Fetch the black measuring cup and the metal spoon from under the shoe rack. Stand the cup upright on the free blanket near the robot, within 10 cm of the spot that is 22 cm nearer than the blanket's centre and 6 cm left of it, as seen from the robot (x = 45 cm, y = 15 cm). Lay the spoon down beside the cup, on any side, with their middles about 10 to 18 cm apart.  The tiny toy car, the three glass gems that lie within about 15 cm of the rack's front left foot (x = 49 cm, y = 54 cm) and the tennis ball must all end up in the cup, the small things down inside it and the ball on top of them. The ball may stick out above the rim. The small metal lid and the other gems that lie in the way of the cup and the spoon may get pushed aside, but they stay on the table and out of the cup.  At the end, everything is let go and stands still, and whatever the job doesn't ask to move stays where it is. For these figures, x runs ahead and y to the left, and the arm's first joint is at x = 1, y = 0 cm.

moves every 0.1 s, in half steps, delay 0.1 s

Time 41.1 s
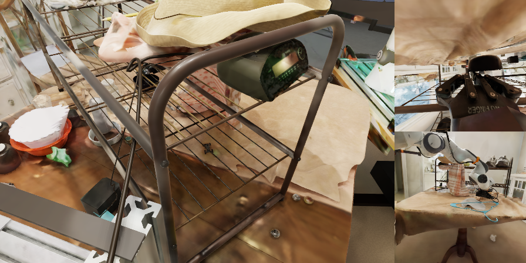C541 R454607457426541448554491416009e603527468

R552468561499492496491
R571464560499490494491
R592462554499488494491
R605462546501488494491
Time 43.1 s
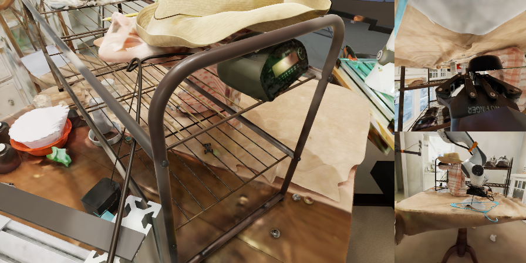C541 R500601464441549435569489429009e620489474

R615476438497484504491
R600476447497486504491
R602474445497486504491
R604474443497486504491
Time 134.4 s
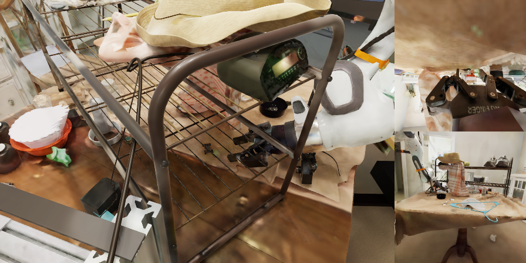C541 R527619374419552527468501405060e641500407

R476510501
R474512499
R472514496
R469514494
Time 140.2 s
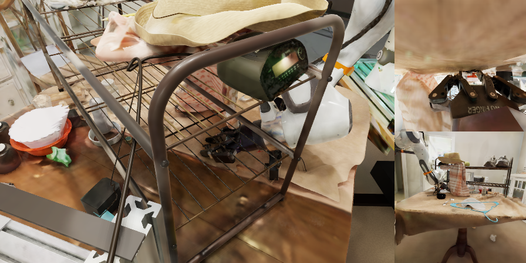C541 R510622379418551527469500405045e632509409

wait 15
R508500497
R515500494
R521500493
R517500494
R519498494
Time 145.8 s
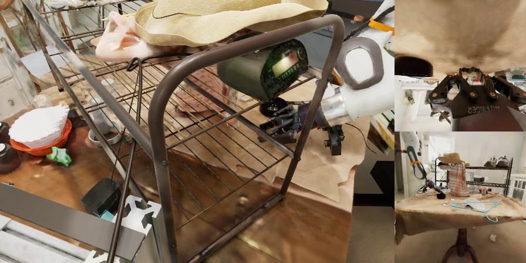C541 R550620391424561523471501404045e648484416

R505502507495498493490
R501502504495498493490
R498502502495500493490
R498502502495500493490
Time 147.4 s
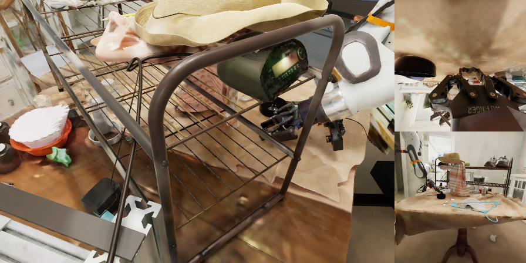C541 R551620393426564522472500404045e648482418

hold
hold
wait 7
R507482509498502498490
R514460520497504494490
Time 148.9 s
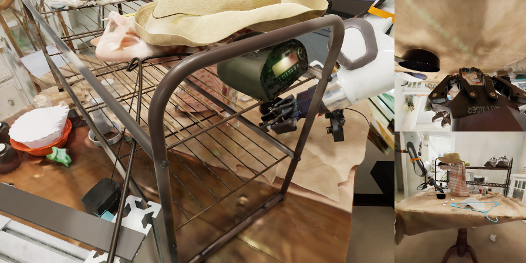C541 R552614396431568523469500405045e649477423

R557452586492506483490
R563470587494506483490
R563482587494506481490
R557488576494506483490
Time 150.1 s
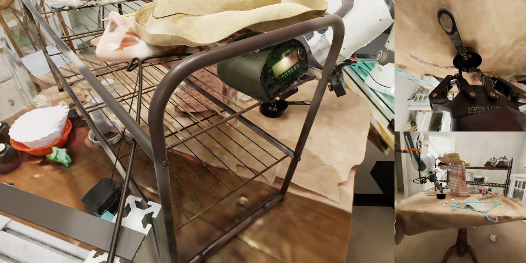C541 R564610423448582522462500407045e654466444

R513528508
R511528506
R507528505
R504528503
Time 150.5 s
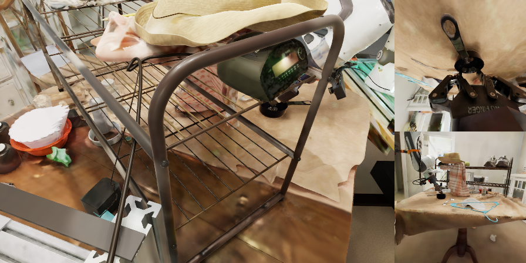C541 R566613424448583522463501407045e652466443

R502522502
R500516500
R500510500
R500506498498502502514
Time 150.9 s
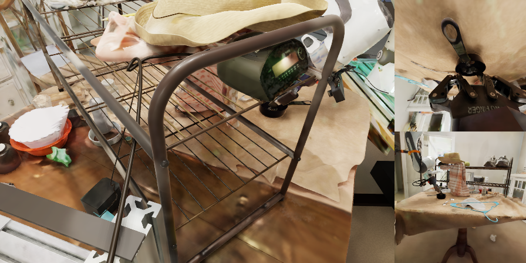C541 R566615424449583522462501407045e651467441

R500506498498502502507
R500506500498502502507
R502506500
R502506500
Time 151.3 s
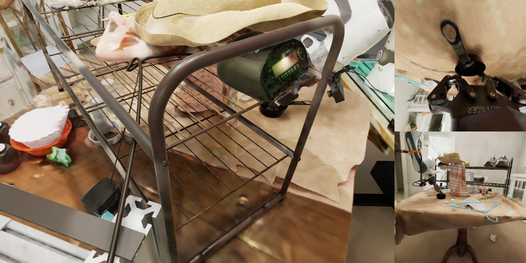C541 R566615424448583522462501408052e651468441

hold
hold
hold
hold
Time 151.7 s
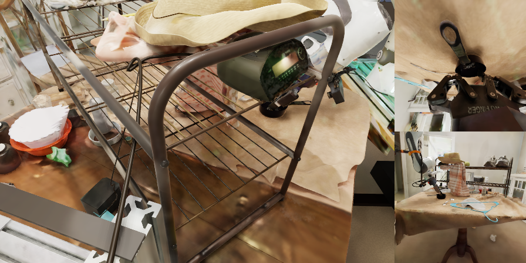C541 R566616424448583522461500408052e651468441

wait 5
R504472499
R508446497
R502410498496500499500
R499380504494502497500
R483364520487504492506
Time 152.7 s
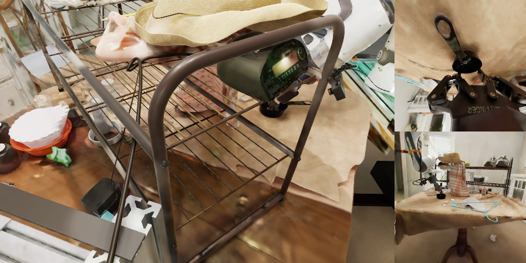C541 R564611422448583520461498408052e653466444

R469358536481506487506
R456360547476508485507
R452368546472506482500
R450376540468506482507
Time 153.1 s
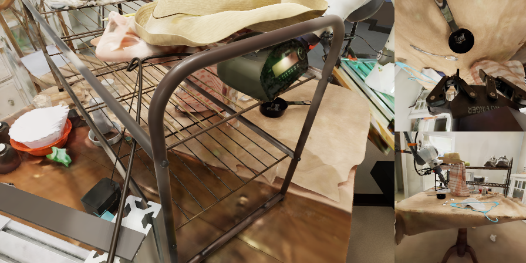C541 R555590425452587514456490411060e661461456

R445382533468504482500
R442386527468504482506
R440388526470504480500
R443390523471504478506
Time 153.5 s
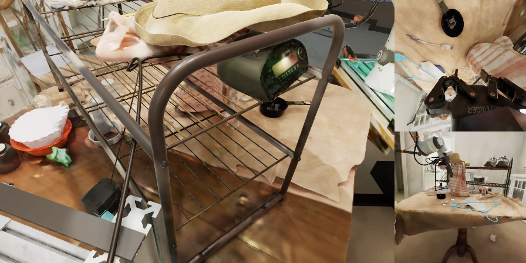C541 R543571431458591500450477416067e667459463

R442390514471504478500
R441392506469502476507
R437394500469502476500
R426402492469500476506
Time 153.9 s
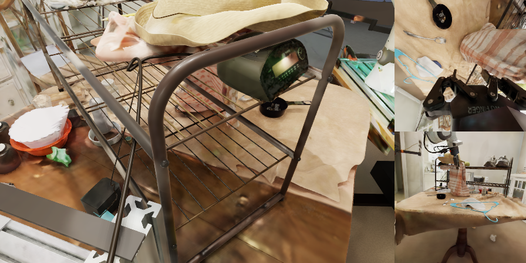C541 R531552437463592487444467424075e666459464

R417410487471500478500
R406420476474500480505
R398430464476500481500
R400450448480496483500
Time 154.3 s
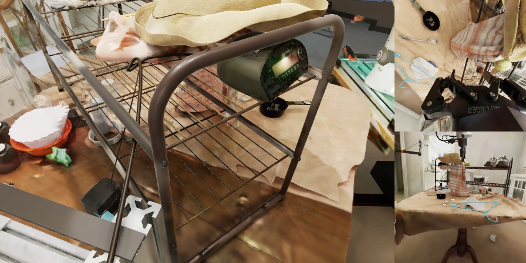C541 R519536438469592474438460433082e659461460

R403466437486494486500
R418482435489492489500
R425496424493492489500
R430502416493492491500
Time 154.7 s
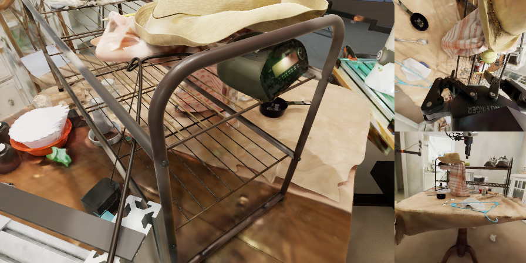C541 R506530433472591469435458437083e645468452

R440502419495492491500
R446502420495494493500
R453502425495494493500
R461500428493496493500
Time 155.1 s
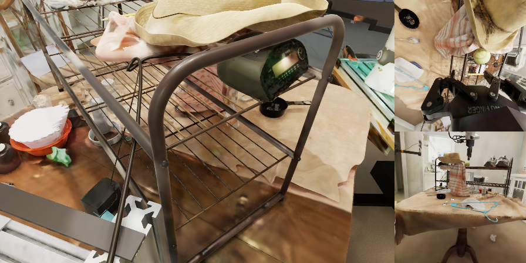C541 R496531425473591469435459436083e634476448

R470498436493496493500
R477496443495496493500
R485494448495494493500
R492492453493494493500
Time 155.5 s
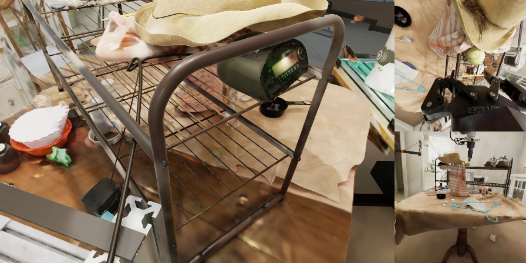C541 R490532420473591469435459436083e628482446

R496492453493494493500
R498492455493494493500
R498492455493494493500
R498494453493494493500
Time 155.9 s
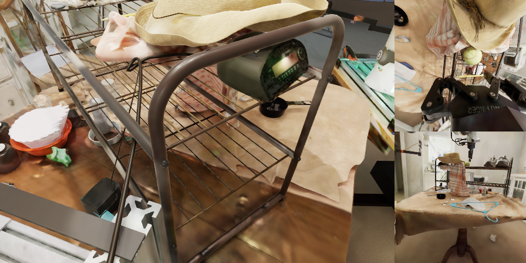C541 R487533418473591469435459436083e624486446

R504494458493494495500
R507494461495494495500
R513492463495494493500
R515490466493496493500
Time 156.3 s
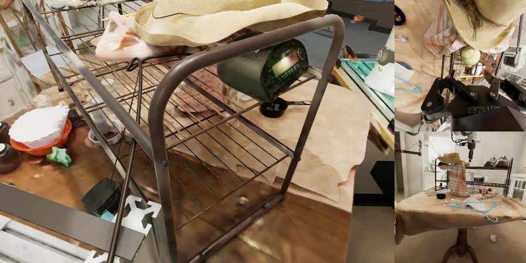C541 R485533417473591469435459436083e622488445

R516490468493496493500
R516490468493494493500
R514492474495496495500
R508494483
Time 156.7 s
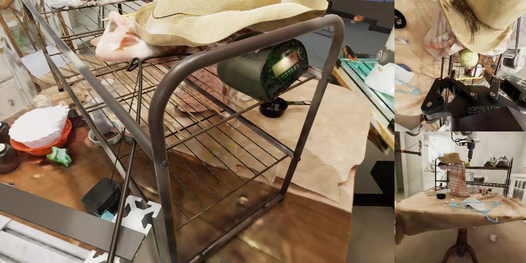C541 R486532414475591467435459436083e622489445

R505498491
R503502496
hold
hold
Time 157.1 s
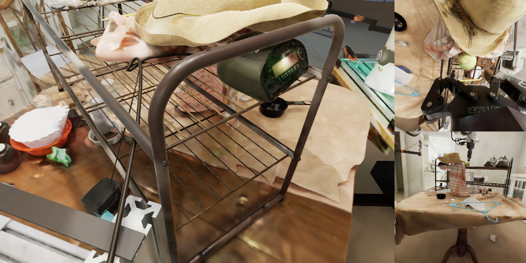C541 R487532412477591465435459436083e621490445

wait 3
R504512488
R505526478
R506538469
R505548464
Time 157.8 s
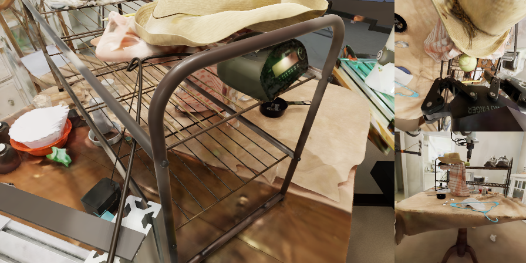C541 R487533410478591465435459436083e621490444

R500546470
R497542475
R496536483
R494532487
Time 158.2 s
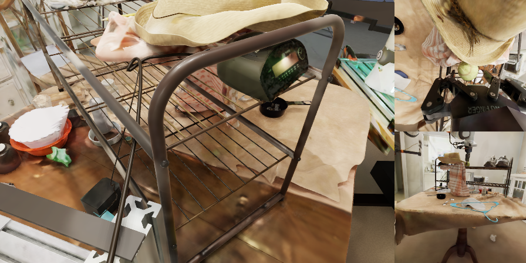C541 R488540405478591466435460435083e622490442

R495522491
R495514495
R496508497499500504460
R496504499499500504460
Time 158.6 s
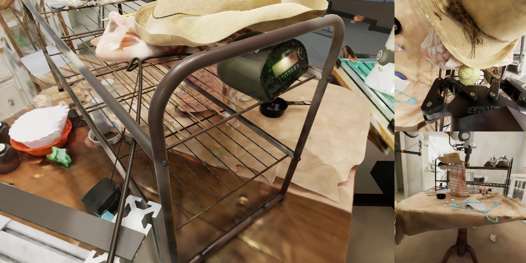C541 R488543404478592466435461435081e622491441

R496502499499500504460
R496502499499500504460
R498504498499500504460
R498504498499500504460
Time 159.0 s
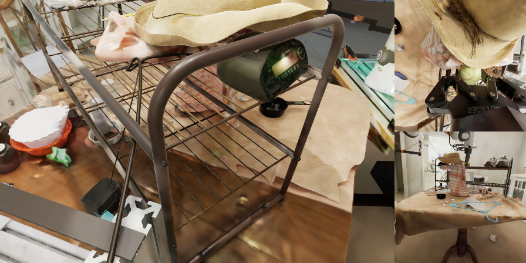C541 R488543404478592466435460435063e622491441

R498504498499500504460
hold
hold
hold
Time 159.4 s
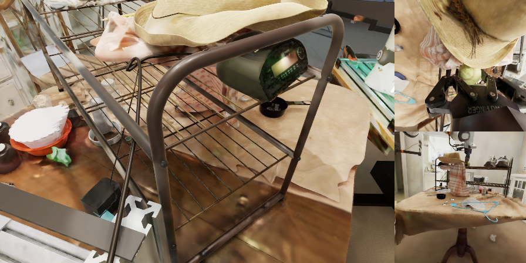C541 R487543404477591466435460436063e622491441

hold
R496492503
R491480509
R488470513
R486460516
R488466515
R494478511
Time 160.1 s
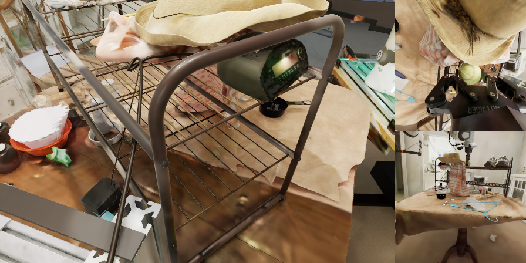C541 R486540405475591466435458436063e622490441

R499488506
R501494504
R504496503
R503496504
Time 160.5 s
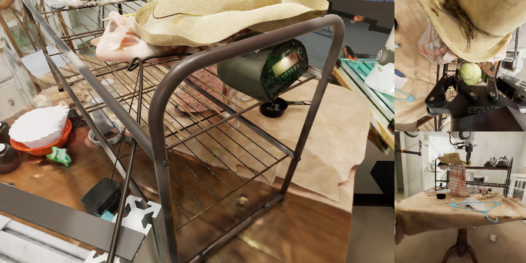C541 R485538406475590465436458436063e621491442

R501496504
R499496504
hold
hold
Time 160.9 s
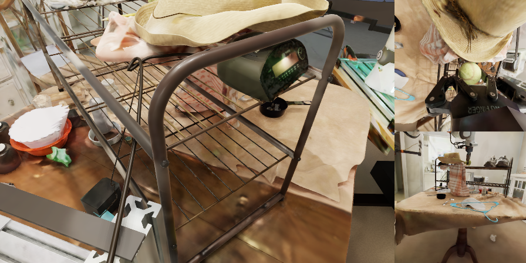C541 R486538406476591465436459436063e621492443

hold
hold
hold
hold
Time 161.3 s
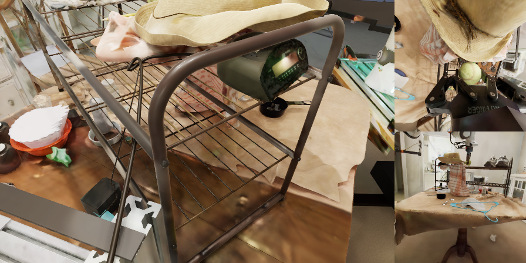C541 R485538406477591466436459435063e620492443

hold
R519494523
R538488545
R558484566
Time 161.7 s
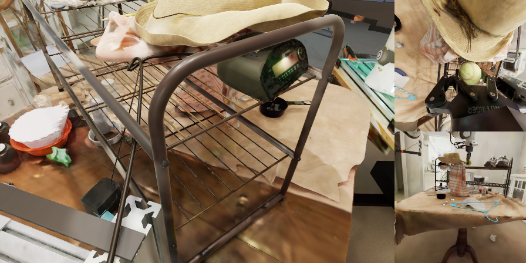C541 R486538407477591467435460435063e621491443

R572478578
R579476575
R588482570496496501490
R592490569496496501490
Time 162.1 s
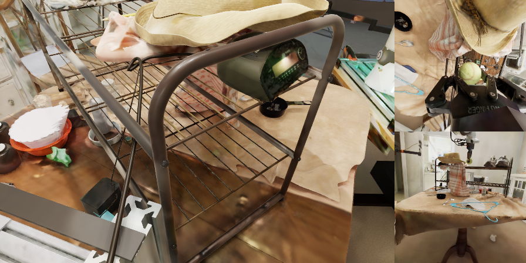C541 R491534418477592468434461436063e627483446

R590496564497494504490
R595510559499494504490
R602522554502492502490
R605528546502492502490
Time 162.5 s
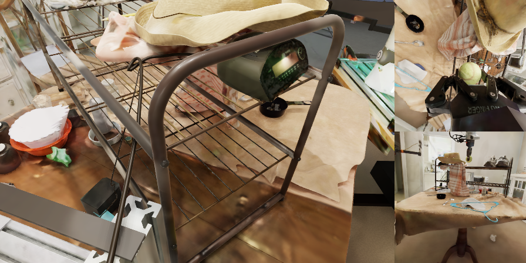C541 R501532428478592469433462436063e636474449

R606544534504490501490
R608556524506488501490
R607564516506488501490
R602574503508486501490
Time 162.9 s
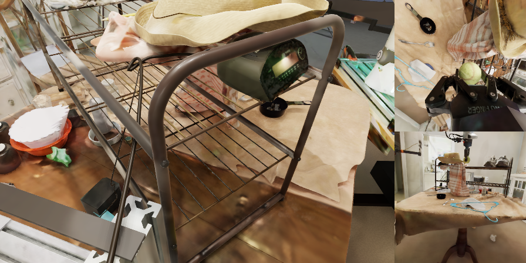C541 R512537434480594472434466433063e645467453

R599580497508486501490
R598582491508486499490
R594584488508486499490
R593584486510488499490
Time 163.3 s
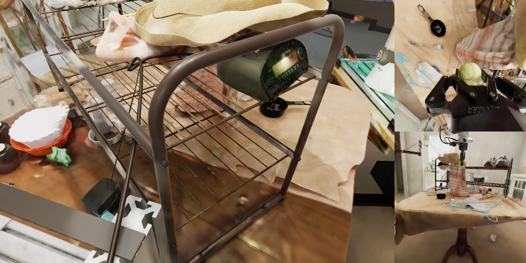C541 R523547435484596478437473427063e652464455

R591584484510488499490
R573560485506492501490
R573560483504492501490
R575564486506492501490
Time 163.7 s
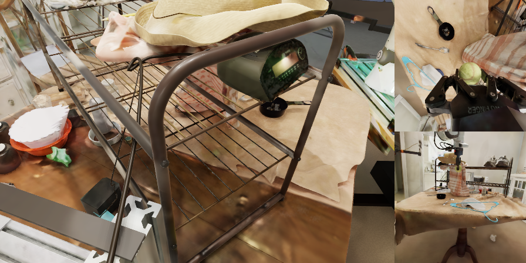C541 R532558433487598484440479423063e656462456

R583574485508492501490
R570558487504494501490
R573560483504494501490
R575564486506492501490
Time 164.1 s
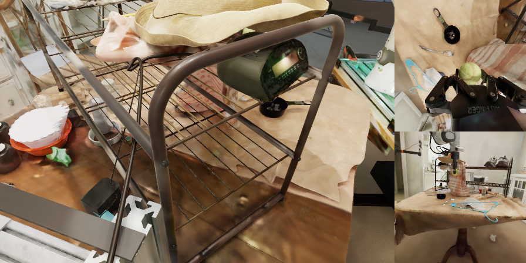C541 R539566432489599489442485420063e658462456

R583574485508492499490
R571558485504492501490
R573560483504492501490
R575564486506492499490
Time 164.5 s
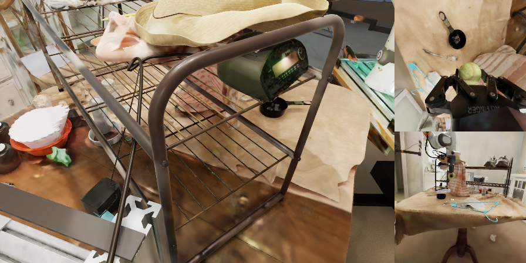C541 R546575430491599494445490417063e659461456

R583572485508492499490
R585580481508492499490
R585586481506490499490
R579582482506492499490
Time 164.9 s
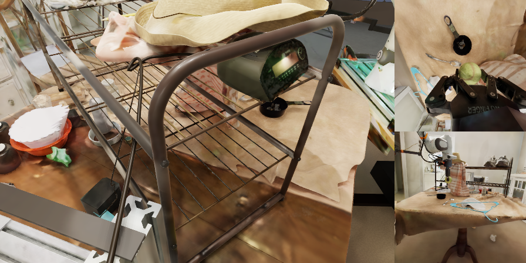C541 R554584428493600500447496415063e659461455

R569588485504492499490
R558590486504494501490
R548582488504494501490
R540578489
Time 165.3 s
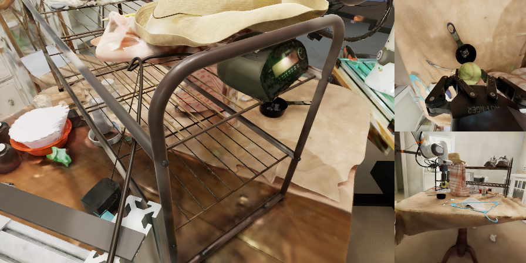C541 R562595426494600503450500414063e658462452

R532568490
R525560491
R523552493
R523546493
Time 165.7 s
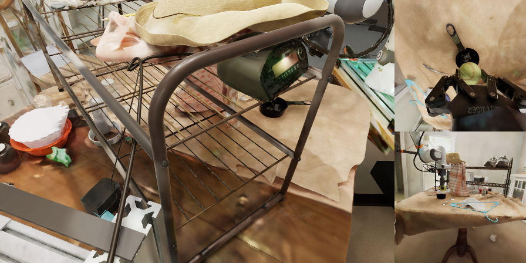C541 R564603425494600506451502413063e655464448

R523536495
R523532497
R520530499
R520530501
